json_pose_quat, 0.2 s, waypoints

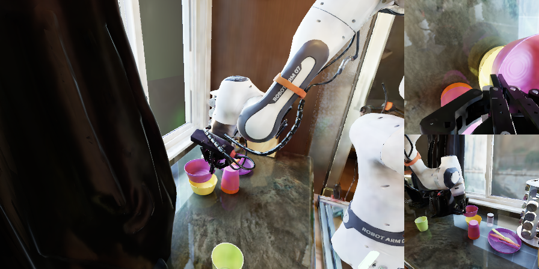R 468 -24 131, 21 -4 -98, 97 -13 21, 3. Camera 234 544 534, 40 -83 -39, -90 -44 0
{"arm": {"position": [0.468, -0.024, 0.131], "rotation": [0.085, 0.750, 0.653, 0.066], "gripper": 0.003}}

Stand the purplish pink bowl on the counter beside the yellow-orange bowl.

{"arm": {"position": [0.455, 0.048, 0.131], "rotation": [0.075, 0.685, 0.721, 0.076], "gripper": 0.000}}
